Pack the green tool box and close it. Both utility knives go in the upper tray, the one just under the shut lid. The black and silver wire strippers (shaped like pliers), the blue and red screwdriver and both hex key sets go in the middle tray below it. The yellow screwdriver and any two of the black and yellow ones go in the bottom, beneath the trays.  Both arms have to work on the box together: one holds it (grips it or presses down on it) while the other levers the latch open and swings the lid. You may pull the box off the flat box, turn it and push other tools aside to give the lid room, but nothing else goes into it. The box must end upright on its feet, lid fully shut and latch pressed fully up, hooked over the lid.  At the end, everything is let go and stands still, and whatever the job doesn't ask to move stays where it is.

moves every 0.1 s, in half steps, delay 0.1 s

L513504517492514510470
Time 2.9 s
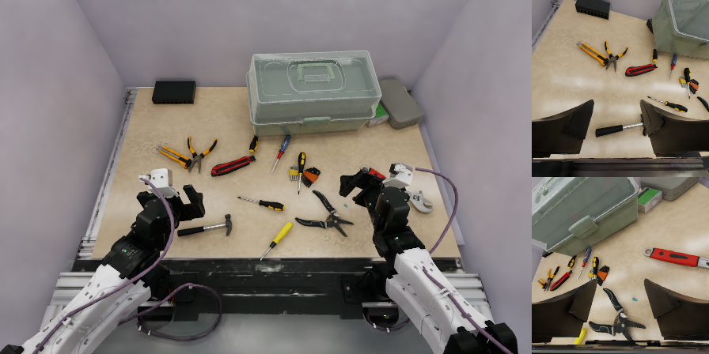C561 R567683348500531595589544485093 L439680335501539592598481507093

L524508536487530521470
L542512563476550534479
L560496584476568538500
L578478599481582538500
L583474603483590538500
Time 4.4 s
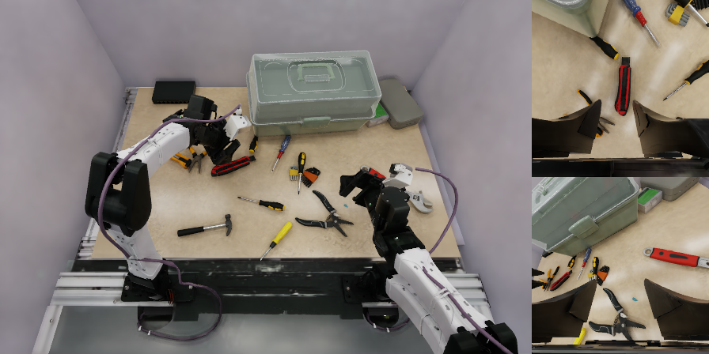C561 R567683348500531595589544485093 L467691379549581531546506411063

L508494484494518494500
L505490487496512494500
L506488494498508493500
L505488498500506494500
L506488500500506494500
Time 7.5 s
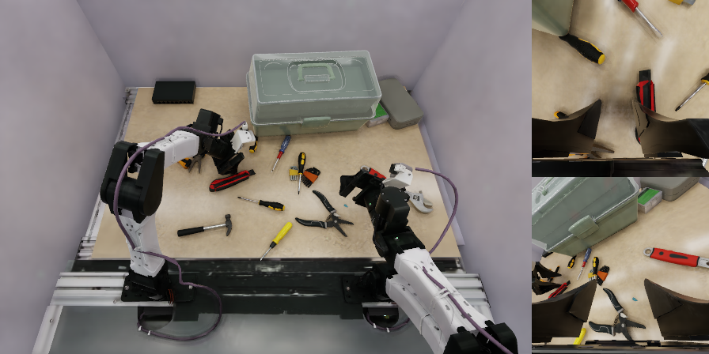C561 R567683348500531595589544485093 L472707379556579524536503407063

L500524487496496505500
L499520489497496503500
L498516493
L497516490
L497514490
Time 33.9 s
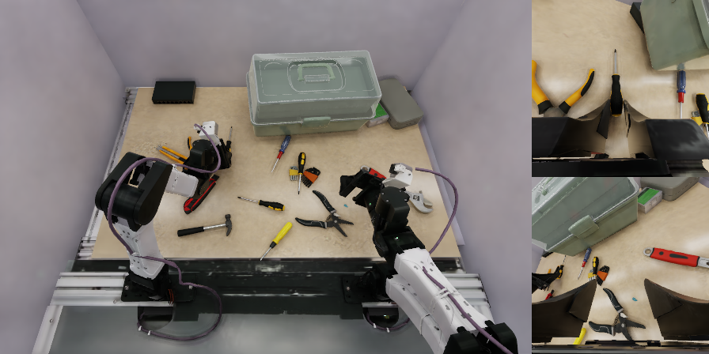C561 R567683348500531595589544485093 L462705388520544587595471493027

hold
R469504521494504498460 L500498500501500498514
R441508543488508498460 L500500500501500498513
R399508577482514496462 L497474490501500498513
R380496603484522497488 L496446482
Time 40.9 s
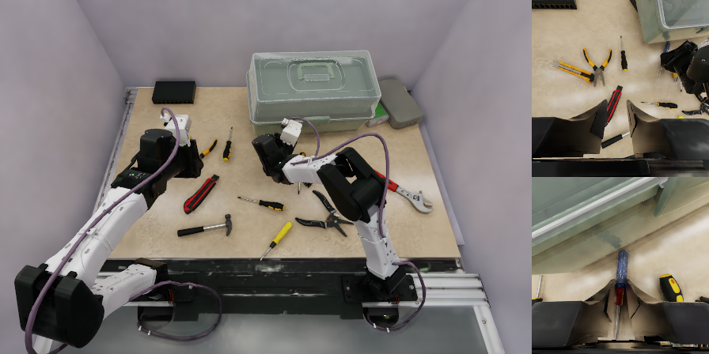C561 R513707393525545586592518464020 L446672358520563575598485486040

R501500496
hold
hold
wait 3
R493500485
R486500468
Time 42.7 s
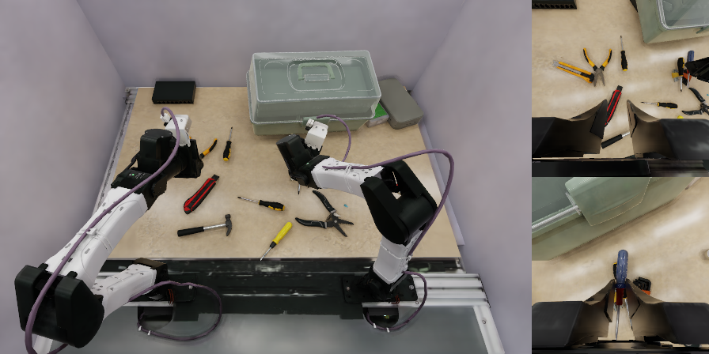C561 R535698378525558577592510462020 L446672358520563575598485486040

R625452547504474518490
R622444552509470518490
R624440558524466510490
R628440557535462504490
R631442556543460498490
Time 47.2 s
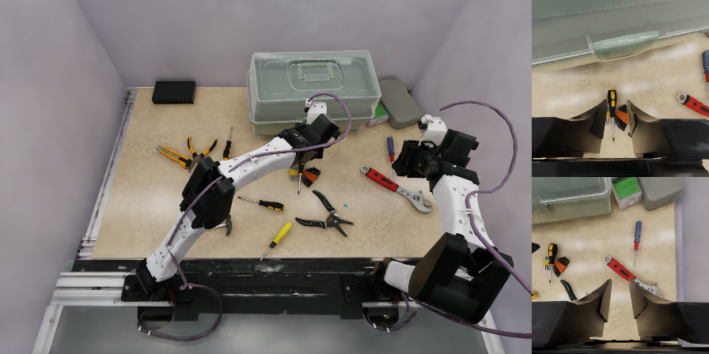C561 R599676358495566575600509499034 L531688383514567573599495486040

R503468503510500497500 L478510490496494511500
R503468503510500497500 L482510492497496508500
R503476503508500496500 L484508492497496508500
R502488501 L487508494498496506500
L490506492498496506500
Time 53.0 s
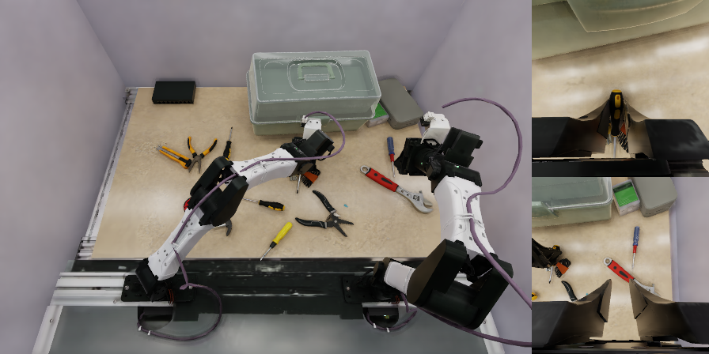C561 R599672359496563577600507500034 L529708384509570571599500487027

L458386479
L418388491507498492490
L393394503511496487490
L364418519512494485490
L359434534516494484490
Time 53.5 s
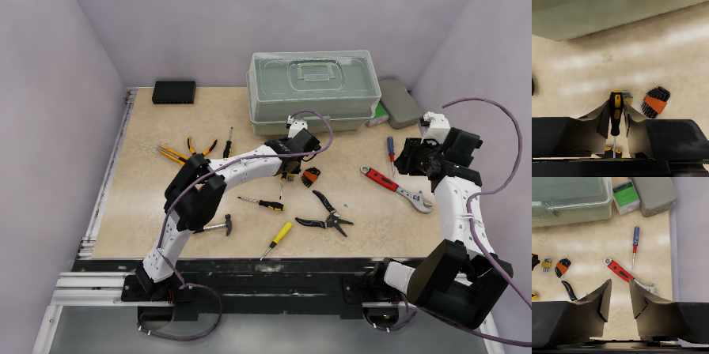C561 R599672359496563577600507500034 L510700374503577564599506488027

L367442537519498483490
L378442534520502484490
L385438534520506484490
L383434540522506484490
L376438540524506487490
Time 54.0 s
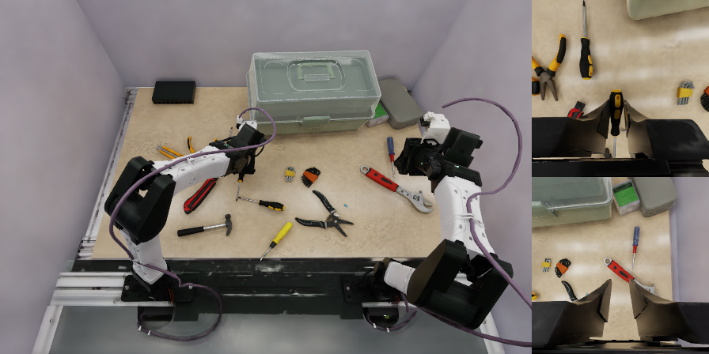C561 R599672359496563577600507500034 L472699371500581559600504495027

L371444538523506489490
L368450539522508491490
L367452541523508493490
L364456544528510497490
L360458543532512498490
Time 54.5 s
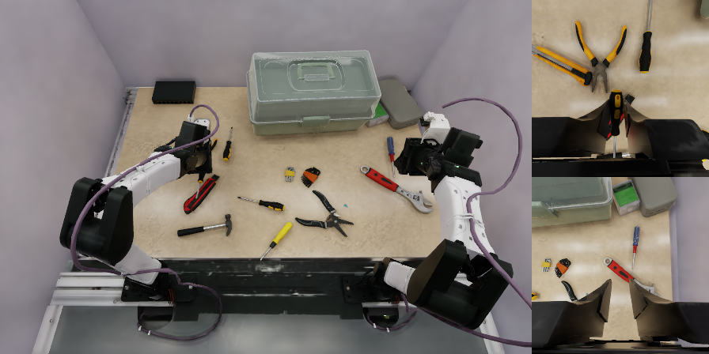C561 R599672359496563577600507500034 L443697369499582557600500501027

L357460546535512502490
L353458551537512502490
L354456555539514505490
L354456555540516507490
L374466558539516509490
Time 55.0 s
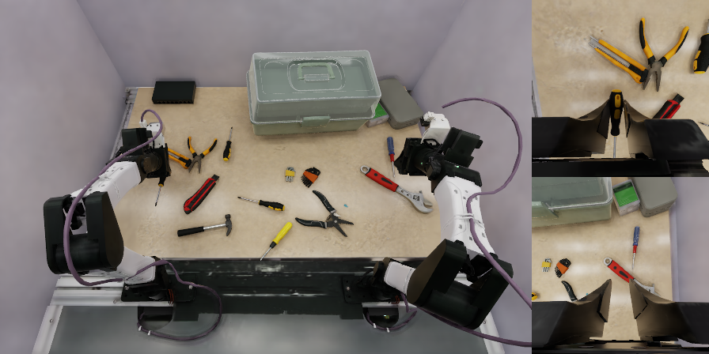C561 R599672359496563577600507500034 L408698367498579561600497507027

L393482558535518510490
L435510565530518510490
L461528569526518511490
L480526571527516514490
L484520571527512514490
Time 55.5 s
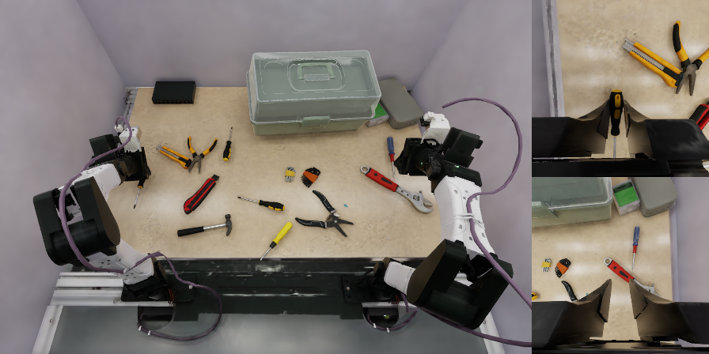C561 R599672359496563577600507500034 L396704368501577564600496504027

L485506569527510514490
L485496569528508512490
L485494556524506510490
L489494545518506510490
L492494535514506509490
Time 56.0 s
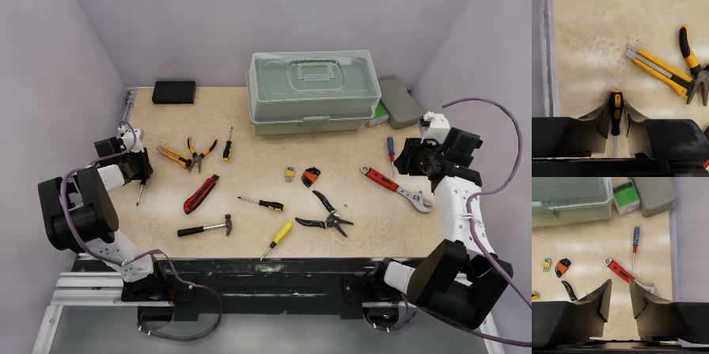C561 R599672359496563577600507500034 L395708373500573569600498502027

L493494532512506508490
L491494531512506508490
L492496529512506508490
L493494527510506508490
L494494523509504505490
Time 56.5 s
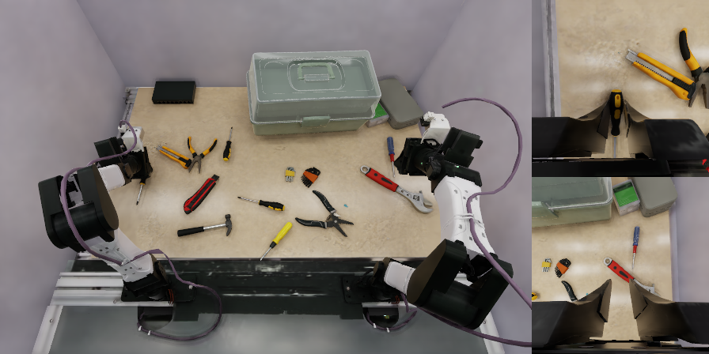C561 R599672359496563577600507500034 L394708375500571570600499501027

L495494520507504504490
L497496516505502504490
L499496510
L500496506
L499496504
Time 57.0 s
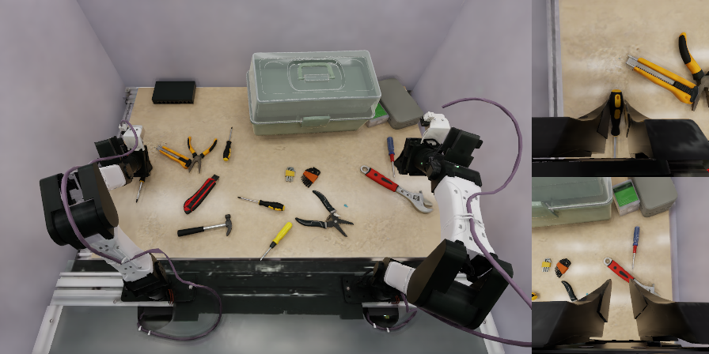C561 R599672359496563577600507500034 L394708377500569573600501499027

L499496504
L499496504
R465510503486508510529 L499496502500500500514
R432522506475516519529 L497496501500498500514
R384536511454528529520 L498470493500498500513
R358538513441540537500 L498442487
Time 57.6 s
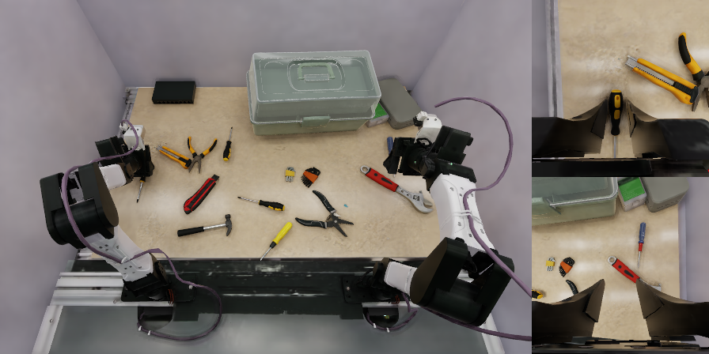C561 R590677360491570570599513499061 L394708377500569572600501499039

R352534512435554535500 L509406467500502500500
R354538507430564531500 L516374453501504503500
R358540500437570512500 L534352431502508505500
R357540497442572495500 L552356410497512503500
R370536496451568481500 L565382398491514501500
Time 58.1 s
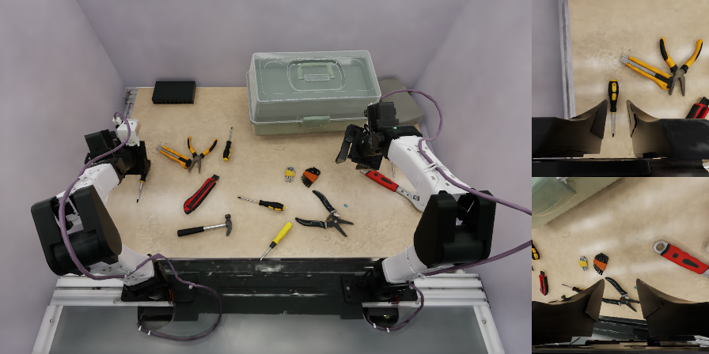C561 R559684365488590543594524474061 L397691370501570571600502497039

R385530496457566477500 L566404396485514499500
R425522497466558476500 L551432412485510499500
R451514494472552476500 L540450427485508499500
R487502487482538479500 L523472451490504499500
R508492484489526482500 L510484470494502500500
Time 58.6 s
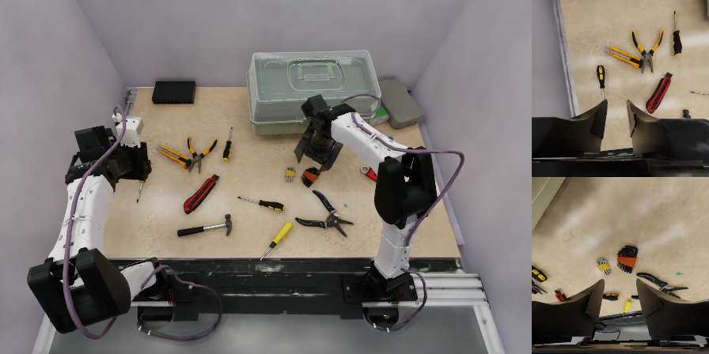C561 R534692367503598521585508447061 L408675355506574567599502489039

R520486484494518485500 L503488486
R521484488498512487500 L499484496
R517484493500508487500 L497480501508500503500
R515484494500506487500 L497478503508500503500
R512484496501504490500 L496480505509500503500
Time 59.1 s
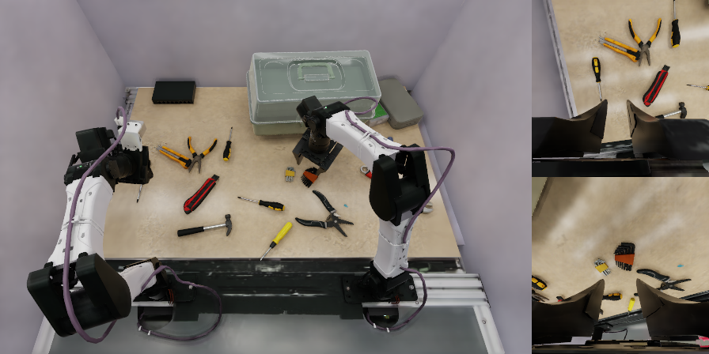C561 R535692365509598517580503441061 L409675352507577563599500489039

R508488496500502494500 L496482505508500503500
R504496495 L497490503
R501496496 L497496503
L499500504
R497498501
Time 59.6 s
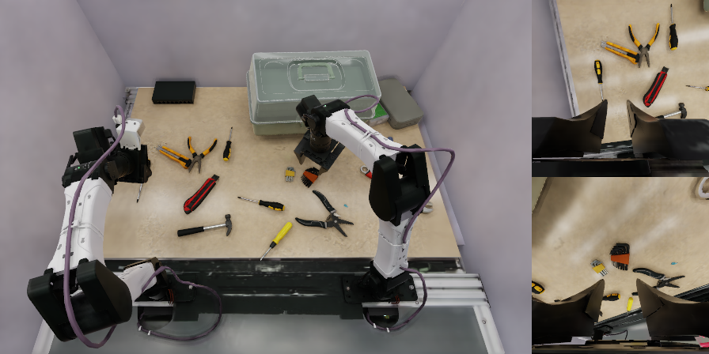C561 R536691365513598516579499439061 L409673352506575566599502488039

R497498503
R497498503
R497498503
hold
hold
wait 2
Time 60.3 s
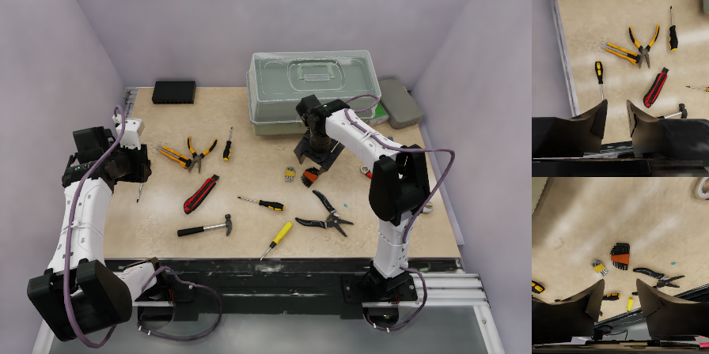C561 R536691365513598516580499439061 L409673352506574566599502488039

hold
R499524502
R499548502
R501570503
R505586498
R504578499
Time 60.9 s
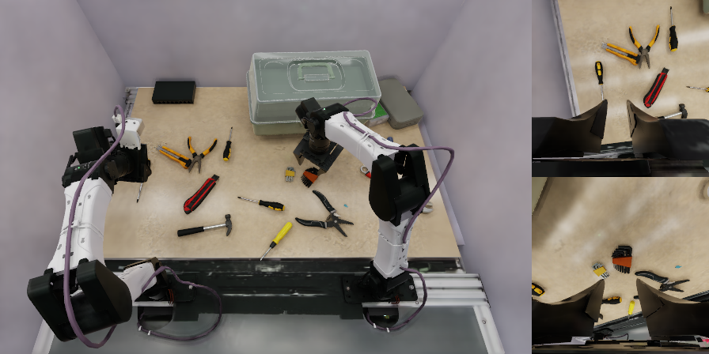C561 R536696366512598518579501439061 L409673353506574566599502488039

R504572499
R505564498
R506560496
R508558494
R509560492494500498500
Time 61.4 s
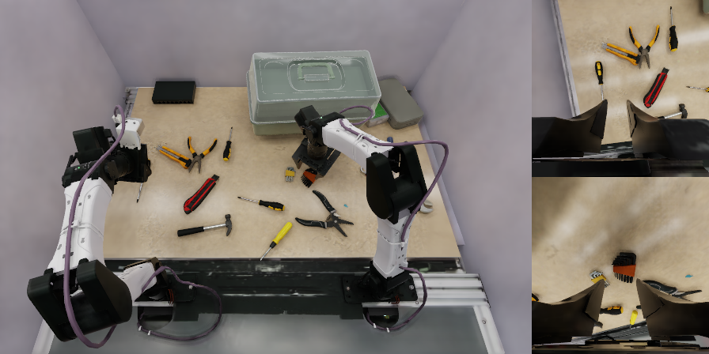C561 R535702367512597520579503439061 L409673353506574566599502488039

R510552489492500497500
R510544489492500497500
R510534489492500497500
R511532487492500497500
R513532486492500497500
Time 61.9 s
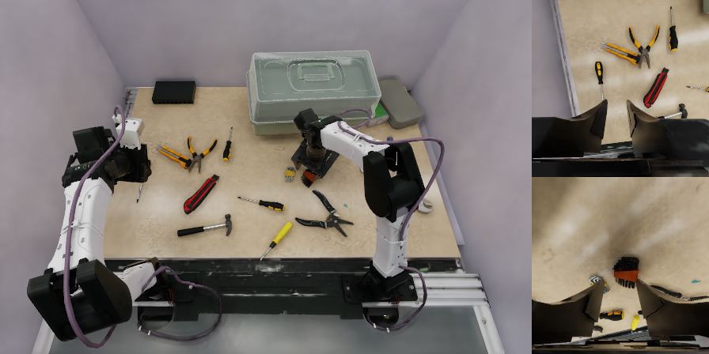C561 R535705368511597521579504439061 L409673353506575566599502488039

R513532486492500497500
R512528485492500497460
R508522488492498497460
R506522489494500498460
R504520493494500500476
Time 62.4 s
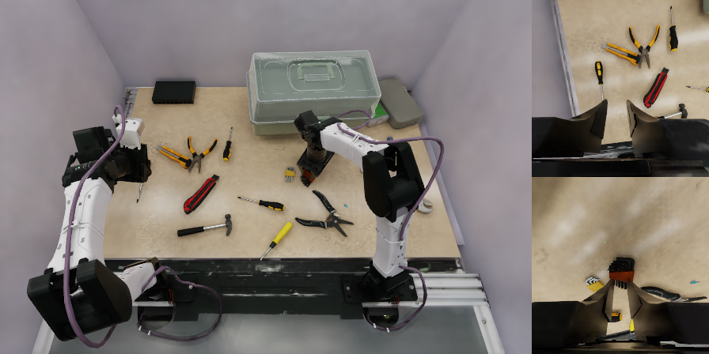C561 R536707366512597519580502440020 L409673353506575566599502488039

R504520493496500501481
R502518494496500501494
R500518494
R500516494
R500516494
R502516494
R502516494
R500516494
R500516494
R500518494
R502518494
R500516494
R500516494
R500518494496500501540
R502518494496500501540
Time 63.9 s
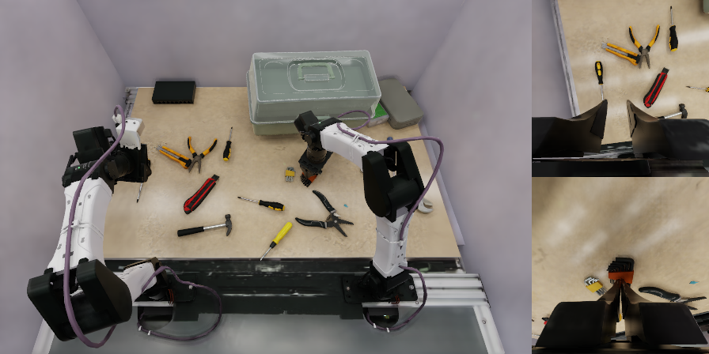C561 R535707367511597520580503440007 L409673353506575566599502488039

R505518491494500498540
R519520477489502490526
R522522474489502490522
R525522471487502487513
R528524467486502487500
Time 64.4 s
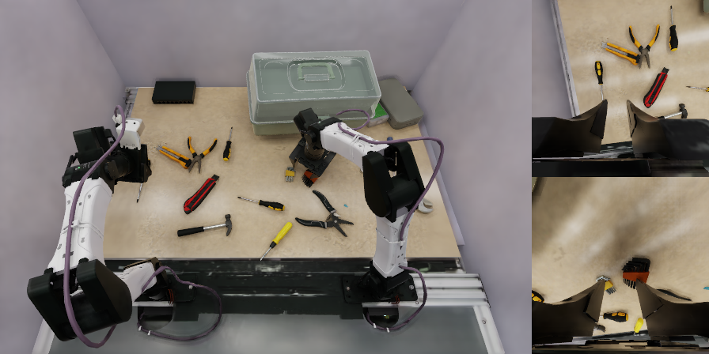C561 R532706370506597524580510441060 L409673352506575566599502488039

R528524467486502487500
R530524468486502487500
R529498466486502487500
R528472463486500487500
R526442462486500487500
R522412465487502487500
R515396482494502492500
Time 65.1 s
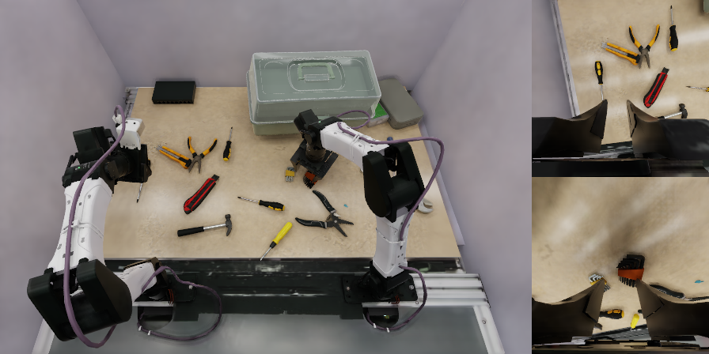C561 R534705366509598517580503440061 L409673352506575566599502488039

R511390493502502494500
R511414491504502495500
R514432490504502495500
R511444493506502496500
R508448501509502499500
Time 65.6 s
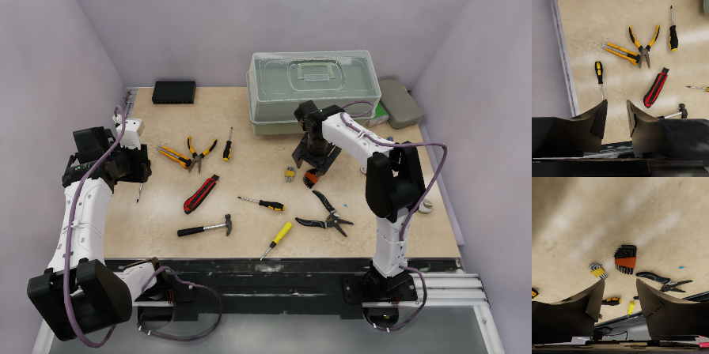C561 R535697364512598513580498440061 L409673352506575566599502488039

R505448504511502499500
R504448508511502499500
R504452508511502499500
R502466507508502501500
R503488499
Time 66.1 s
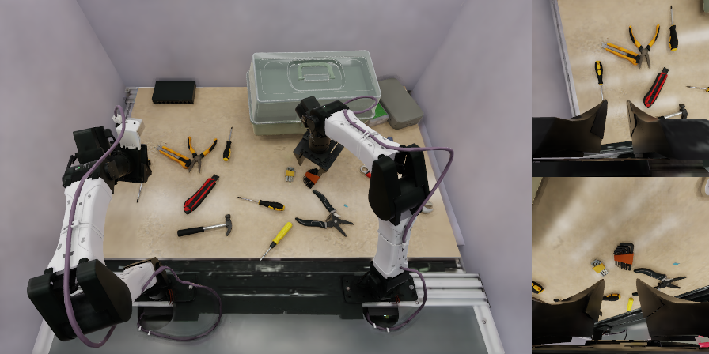C561 R536691365512598517580500440061 L409673352506575566599502488039

R501506496
R501512498
R501510498
R501510498
R499510497
R501510498
R501510498
R501510498
R501510498
R499510497
R501510498
R501508498
R500508500
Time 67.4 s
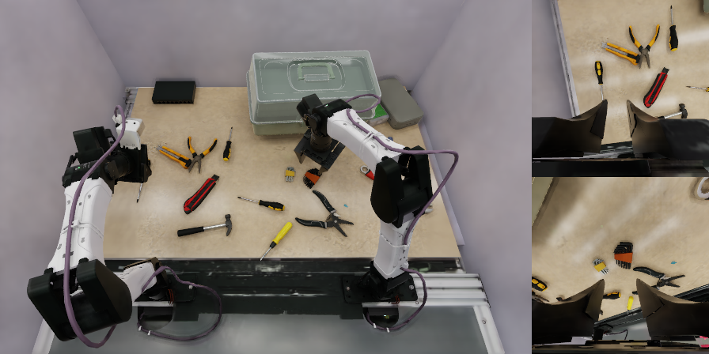C561 R536689365512598518580501439061 L409673352506575566599502488039

R497506501
R497506501
hold
hold
hold
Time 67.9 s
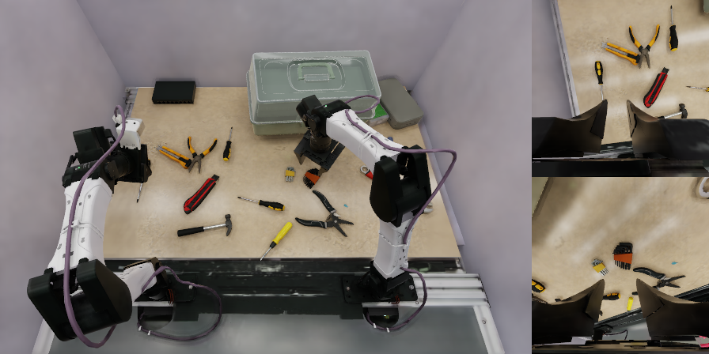C561 R536691365513598517580500439061 L409673352506575566599502488039

hold
R503522499
R506548500
R510566501
R510570508
R506556515
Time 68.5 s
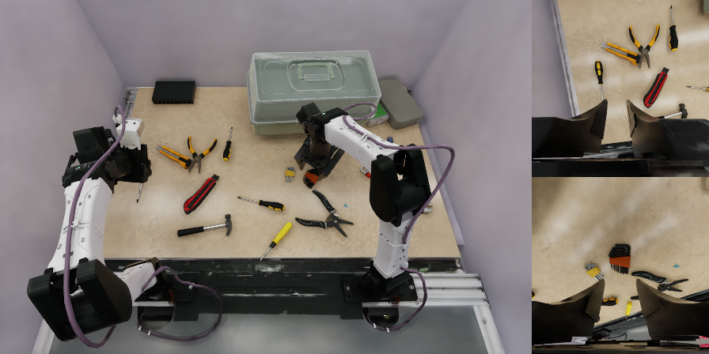C561 R537698363514598515579498439061 L409673352506575566599502488039

R501542515506496502500
R500528519506496502500
R502524518506496502500
R504526514
R508528509
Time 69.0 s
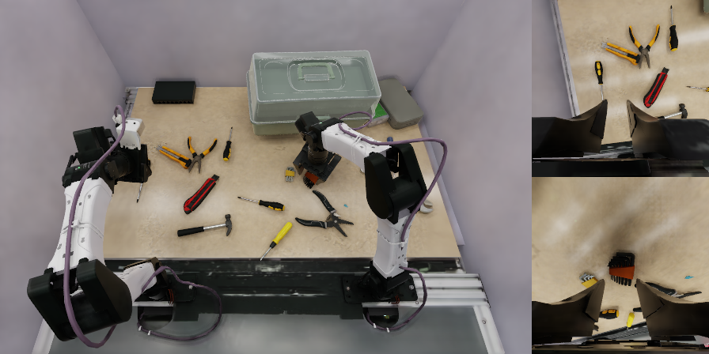C561 R537707364513598517580500440061 L409673352506575566599502488039

R506518508
R506510508
R506502508
R506500508
R506500508
R506500508
R506500508502498501460
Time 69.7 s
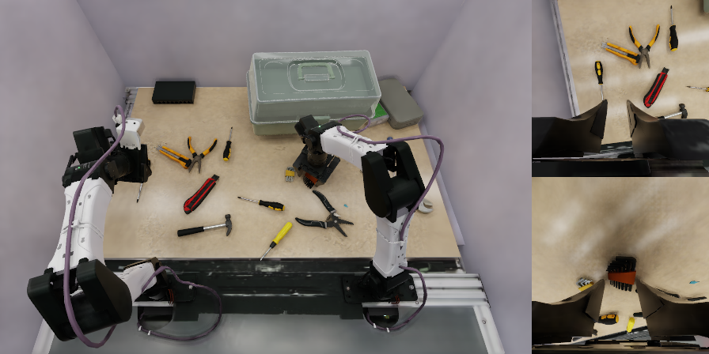C561 R537709364513598516580500440061 L409673352506575566599502488039

R506500508502498501460
R506500508502498501460
R506500508502500501460
R506500508502500501460
R506500508502500501460
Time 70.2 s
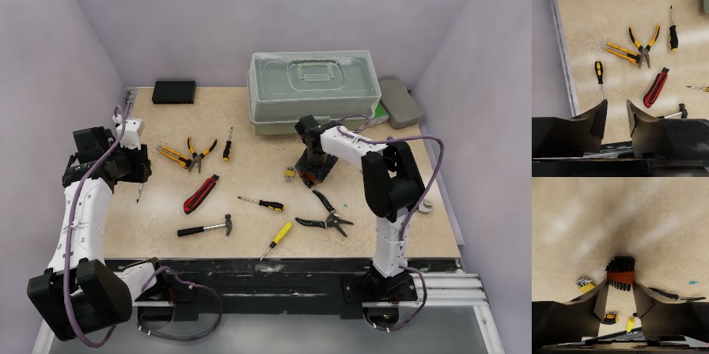C561 R537709364513598516580500440045 L409673352506575566599502488039

R506500508
R506500508
R504500506
R504500506
R504500506
R504500506
R504500506
R504500506
R503470503
R501438503
R481406481
R458376462502498501490
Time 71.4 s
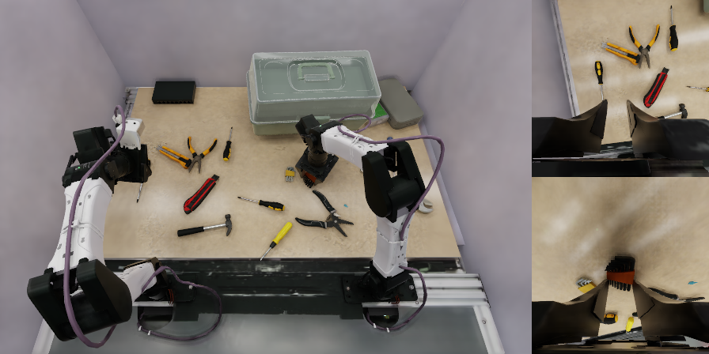C561 R537708364513598516580499441045 L409673352506575566599502488039

R427364430503494503490
R400358402503492503490
R385380380503492503490
R384404371502496501490
R391440369500498500490
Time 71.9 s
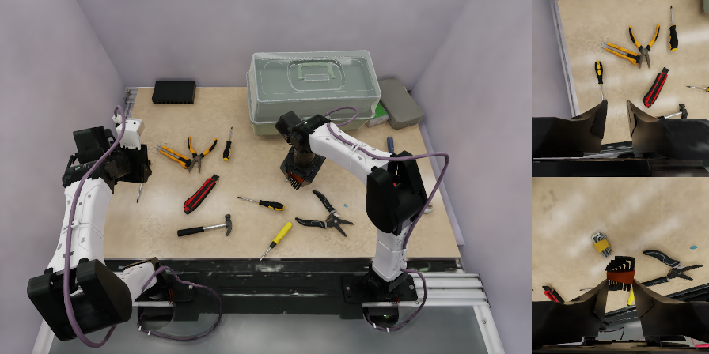C561 R521692352509598517585501447046 L409673352506575566599502488039

R391460374501500498490
R393486381503502499490
R392506389504504499490
R406534404504506499490
R416554418503506499490
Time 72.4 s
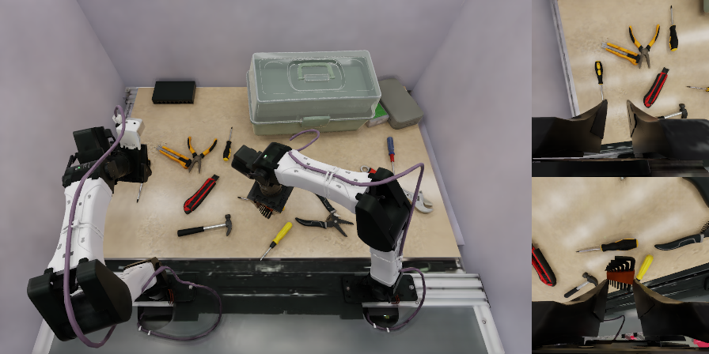C561 R499691327508598516589500454046 L409673352506575566599502488039

R440556448504508499490
R458558469506508502490
R479552487506508500490
R493546496506506500490
R495536496504504499490
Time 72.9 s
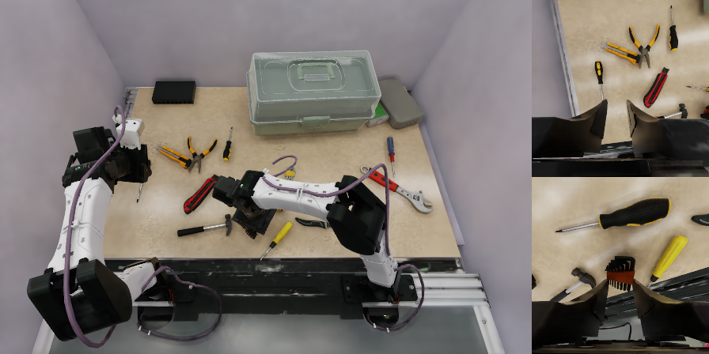C561 R489704318509598516588499453046 L409673352506575566599502488039

R495528496
R495514496
R498506495
R503498492
R503496492
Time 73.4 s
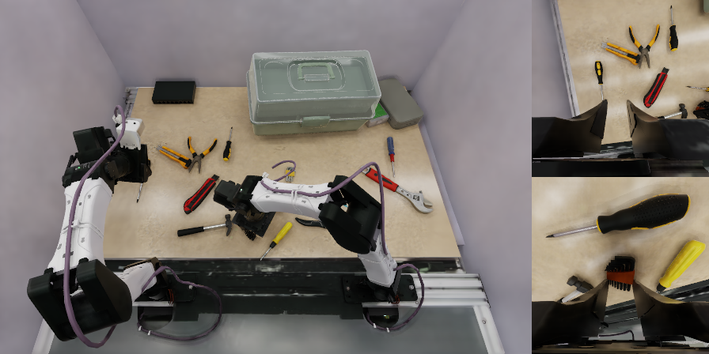C561 R488709319508598517588500453046 L409673352506575566599502488039

R503496492
R503496492
R503496492
R504498493
R504498495
R503496499
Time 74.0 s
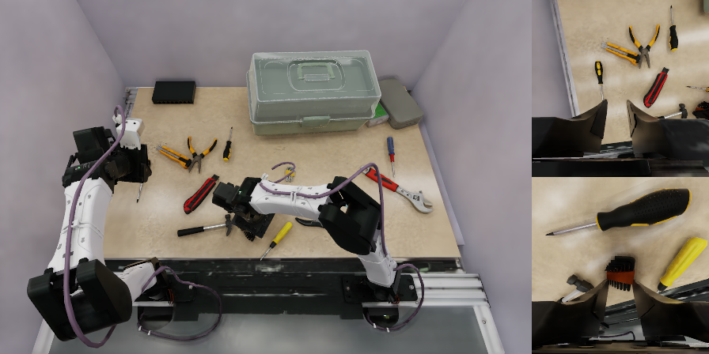C561 R488709318509598518588501452046 L409673352506575566599502488039

R503496499
R503496499
R503496499
R503498499
R503498499
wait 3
